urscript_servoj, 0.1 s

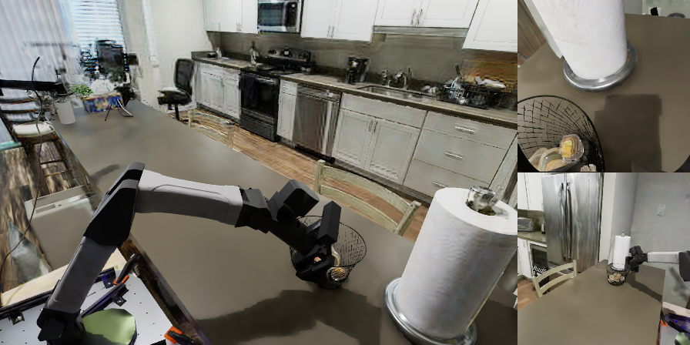R joints -30 124 107 -20 19 26, 492 -323 80, 49 -66 -57, -85 -49 -17, 56. Camera 74 -534 578, 59 65 -48, 75 -66 3
servoj([-0.5168, 2.1646, 1.8623, -0.3496, 0.3332, 0.4526])
rq_move(63)

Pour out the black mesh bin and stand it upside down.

servoj([-0.5207, 2.1790, 1.8562, -0.3033, 0.3310, 0.4437])
